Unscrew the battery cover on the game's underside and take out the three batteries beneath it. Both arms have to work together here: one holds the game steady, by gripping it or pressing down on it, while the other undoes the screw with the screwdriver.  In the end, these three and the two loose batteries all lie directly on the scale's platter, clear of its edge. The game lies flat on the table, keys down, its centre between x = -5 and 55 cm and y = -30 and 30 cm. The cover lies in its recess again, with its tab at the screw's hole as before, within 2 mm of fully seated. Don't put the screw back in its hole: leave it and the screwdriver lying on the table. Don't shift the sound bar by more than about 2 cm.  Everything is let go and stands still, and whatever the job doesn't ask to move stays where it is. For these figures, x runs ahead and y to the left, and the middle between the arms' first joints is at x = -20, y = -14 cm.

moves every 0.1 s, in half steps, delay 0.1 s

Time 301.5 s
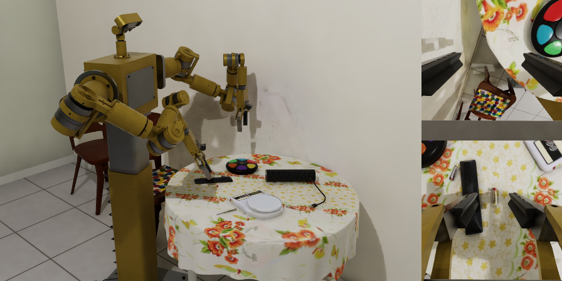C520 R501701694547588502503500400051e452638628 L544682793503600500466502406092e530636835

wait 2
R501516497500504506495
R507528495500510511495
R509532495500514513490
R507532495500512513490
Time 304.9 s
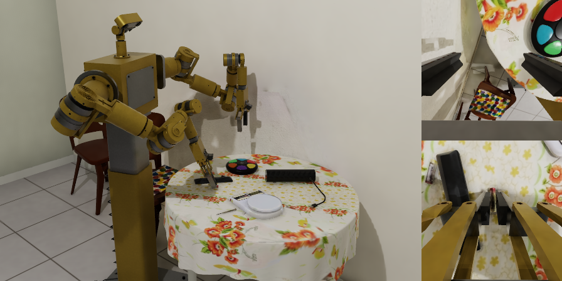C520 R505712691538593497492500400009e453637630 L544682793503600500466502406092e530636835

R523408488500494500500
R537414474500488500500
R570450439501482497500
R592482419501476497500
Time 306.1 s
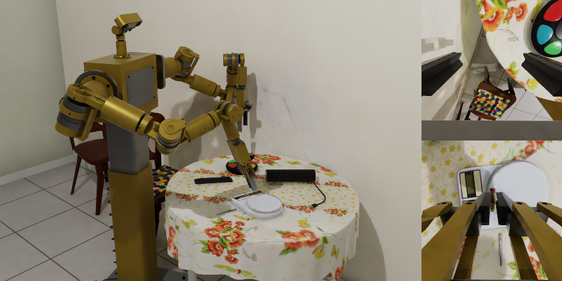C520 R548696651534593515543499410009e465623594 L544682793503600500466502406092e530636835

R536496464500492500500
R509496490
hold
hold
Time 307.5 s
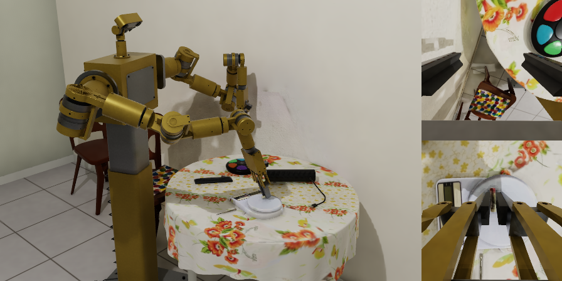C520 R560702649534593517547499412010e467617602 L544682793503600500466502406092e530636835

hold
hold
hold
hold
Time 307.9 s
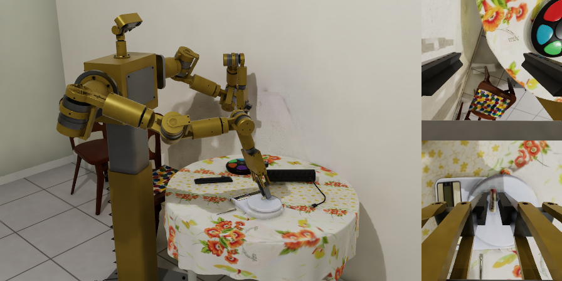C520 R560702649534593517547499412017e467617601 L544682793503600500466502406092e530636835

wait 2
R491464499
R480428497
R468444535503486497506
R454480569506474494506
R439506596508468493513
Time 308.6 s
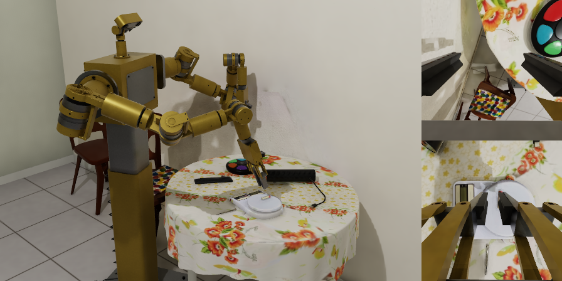C520 R555692654534592521553500415019e467618598 L544682793503600500466502406092e530636835

R432518607508466493510
R429524610506466494515
R429522612507466495511
R429522616509466495516
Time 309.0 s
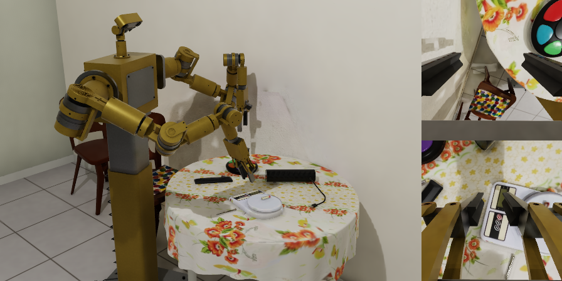C520 R541695675531589534572501431034e464627598 L544682793503600500466502406092e530636835

R429520616508466493511
R428520615508466493515
R429520616509466495510
R439518598508470497512
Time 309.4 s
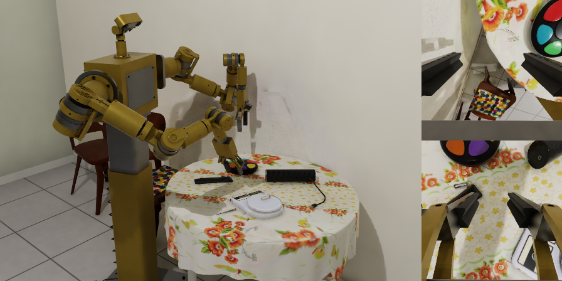C520 R527699700526585546587500451050e461633605 L544682793503600500466502406092e530636835

R448514582506476498508
R471506544502488499505
R488502515
Re495508504
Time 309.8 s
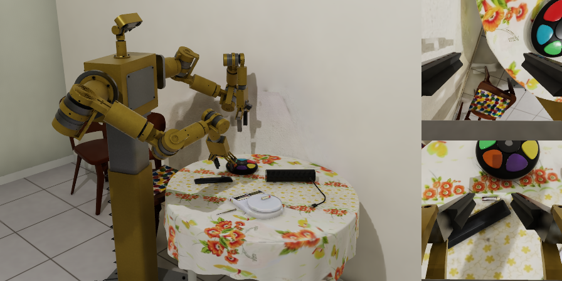C520 R518701714520583552593500464059e459636611 L544682793503600500466502406092e530636835

Re494508502
hold
hold
hold
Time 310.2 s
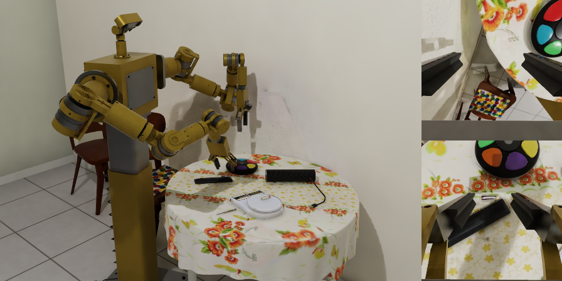C520 R519701713520583552593500464059e459636612 L544682793503600500466502406092e530636835

hold
R504514505502500499507
R507528508502498499507
R505534509500498500511
R504534511500498500508
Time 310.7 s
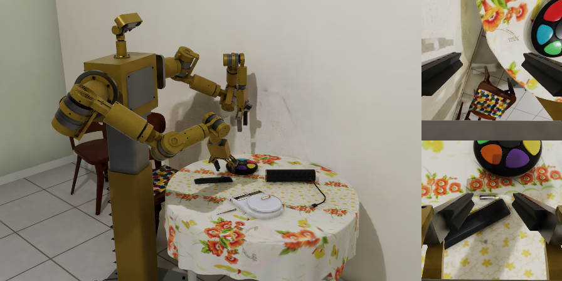C520 R520705714520583553594499465064e458637613 L544682793503600500466502406092e530636835

R503530514500498500507
R503528514
R503522514
R502518512
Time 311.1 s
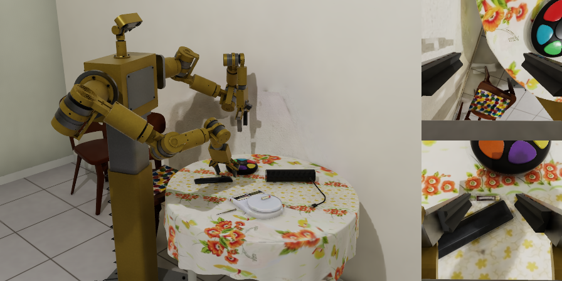C520 R521711716520583553594499466070e457638616 L544682793503600500466502406092e530636835

R501514508
R499512504
R499506503500500500495
R499502503500500500495
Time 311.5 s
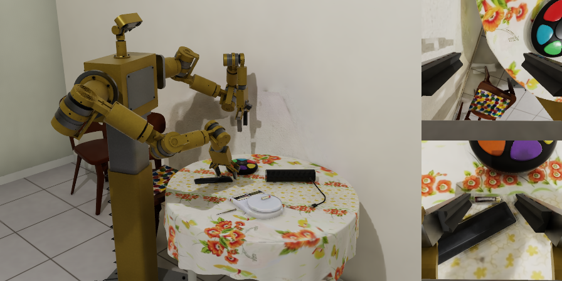C520 R521714718520583553594499466070e456638618 L544682793503600500466502406092e530636835

R498500501500500500495
R498500501500500500490
R500500500500500500490
R500500500500500500490
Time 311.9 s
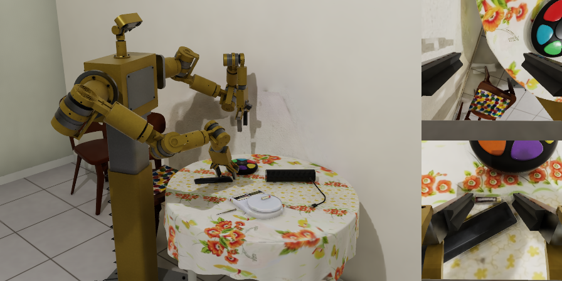C520 R521714718520583553594499466061e456638618 L544682793503600500466502406092e530636835

R500500500500500500490
R500500500500500500490
R499500498500500500490
R497500499501500502490
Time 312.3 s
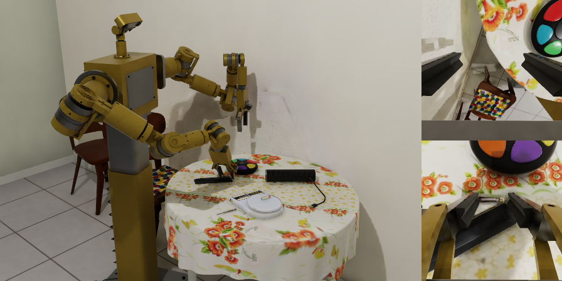C520 R521713718520582553594499466047e456638618 L544682793503600500466502406092e530636835

R499498498500500500490
R500500500500500500490
R500500500500500500490
R500500500500500500495
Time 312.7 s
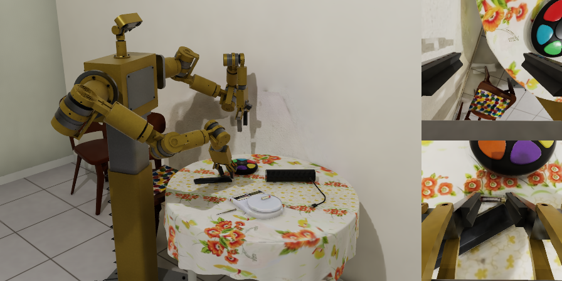C520 R521713718520582553594499466041e456638618 L544682793503600500466502406092e530636835

R500500500500500500495
R500500500500500500495
R498500501500500500505
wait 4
R500464500
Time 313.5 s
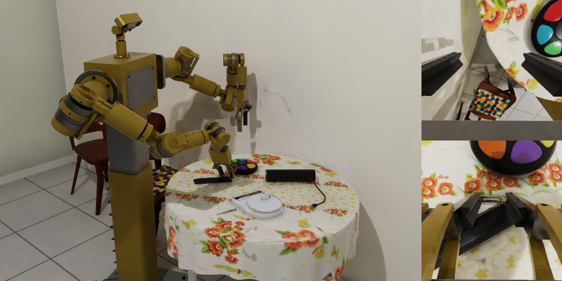C520 R521713718520582553594499466041e456638618 L544682793503600500466502406092e530636835

R500430500
R514414485499508498500
R522414471499516498500
R539446435499530498500
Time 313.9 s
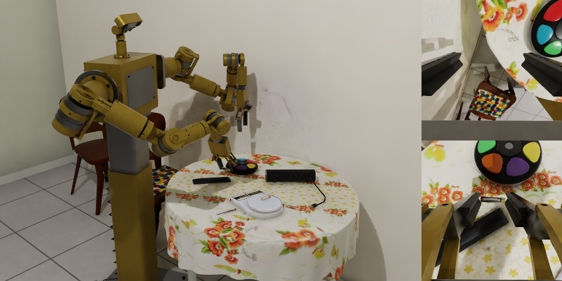C520 R521700717521583552592501462041e459635615 L544682793503600500466502406092e530636835

R554478407499546498500
R559498390499552498500
R556502389499552498500
R557504386497554499500
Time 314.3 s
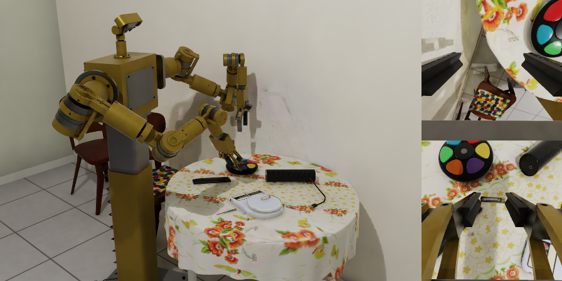C520 R532694698538582542574501432041e460636605 L544682793503600500466502406092e530636835

R556502389499554498500
R555500391499554498500
R554502390498554501500
R555498391500554500500
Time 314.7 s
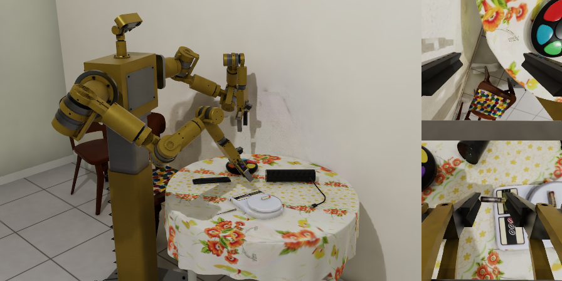C520 R544695674552583523540500408041e459637599 L544682793503600500466502406092e530636835

R556498393500554500500
R552498397500552500500
R552498401500552500500
R543498417500544500500
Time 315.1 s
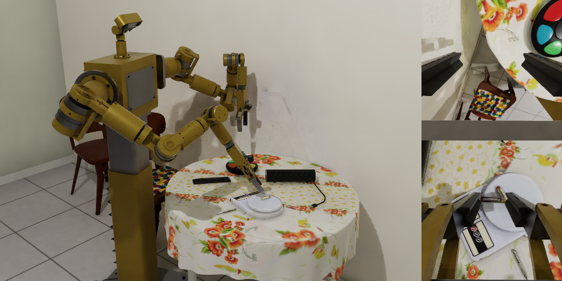C520 R555696650556583500499500400041e460636600 L544682793503600500466502406092e530636835

R534496435500534500500
R520498465500518500500
R506498494
hold
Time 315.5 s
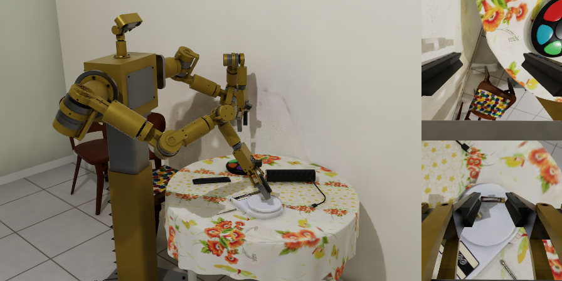C520 R561696638555583487479499402041e462632604 L544682793503600500466502406092e530636835

hold
hold
R518512502 L503510490500520500500
R536526504 L506520481500540500500
R529532505 L506528475503552501500e500486517
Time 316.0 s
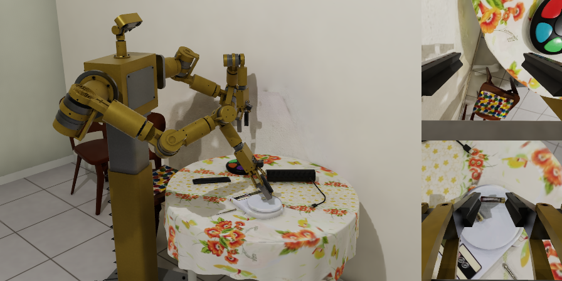C520 R564698639555583488479500402041e462632605 L544683792504600500456501410092e530636836

R523528505 L505532473503558501500e502482518
R511522502 L510532480503558501500
R501518502 L508532474503560501500
R498512501500500500514 L507534472503562501500
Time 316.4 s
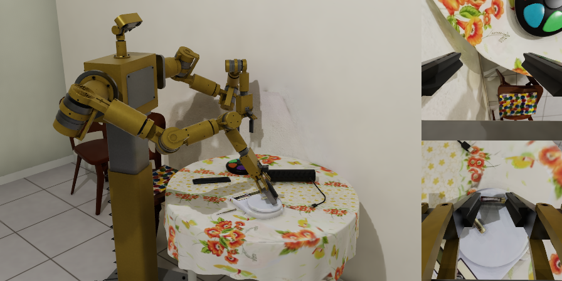C520 R568702639555583488479500402041e462630609 L546690786503600499421502439092e530635837

R500504500500500500507 L506534470503562501500
L506532470503560501500
L506532468501560502500
R489464504 L506534470501560502500
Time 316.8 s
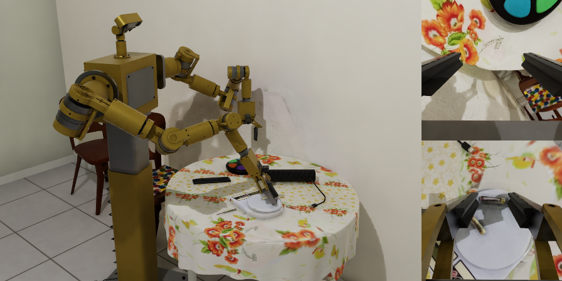C520 R568703639555583488479500402049e462630608 L548697779502600499402501483092e530636834

R478428510500498500500 L507534472503560501500
R464438549501484491500 L506534470503560501500
R446468581502472487500 L508532469503560501500
R429498599502464489500 L508526474501550502500
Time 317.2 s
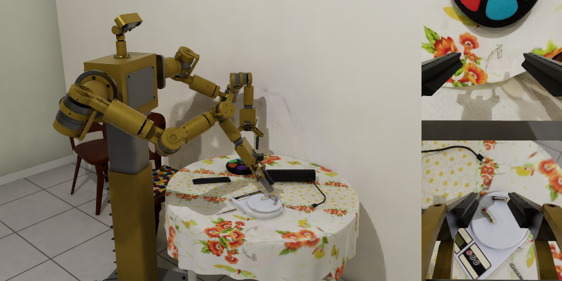C520 R562691647559580493486502401049e462632606 L549704773500600500405500530092e531637831

R429506606504462486500 L505522479501540502500
R426510609504462486500 L503512490500520500500
R424512610504462486500 L501502496
R425510611504462486495
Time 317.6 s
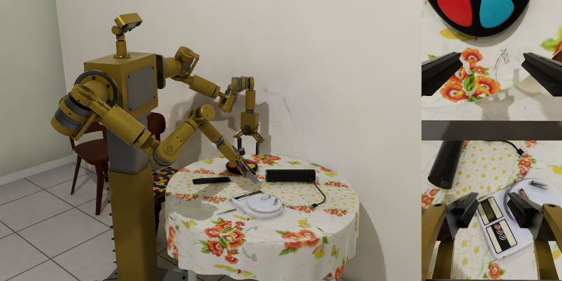C520 R548692670566574512514504401049e456642601 L550708770499600500414499551092e531636829

R423512612504462486495
R424510614504460486495
R423510612504460486500
R424510610504462486500
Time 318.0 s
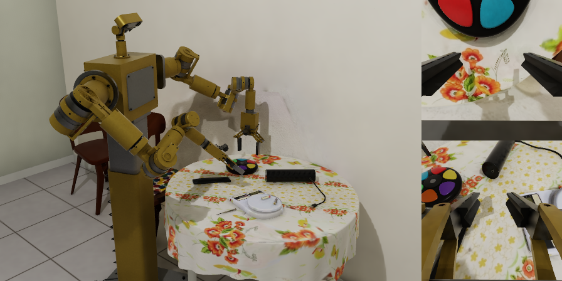C520 R533693694567565534542503410044e450650600 L550707769499600500414499551092e531636829

R426510609504464488500
R444522605504468488500
R463534598503472490500
R497552569501486496500
